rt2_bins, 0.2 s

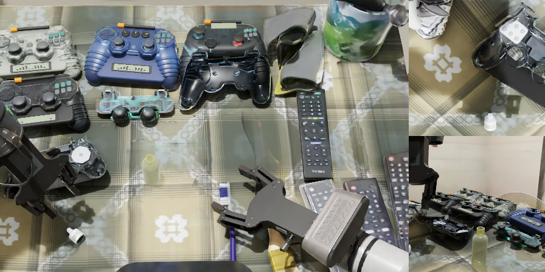R 316 -78 50, 57 74 -35, 79 -61 0, 66. L 293 174 99, -22 -32 -92, 72 -69 6, 38. Camera 12 6 873, 43 -4 -90, -3 -100 3

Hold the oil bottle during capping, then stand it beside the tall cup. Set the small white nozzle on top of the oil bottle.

0 122 139 123 128 128 135 0 121 122 127 123 144 138 122
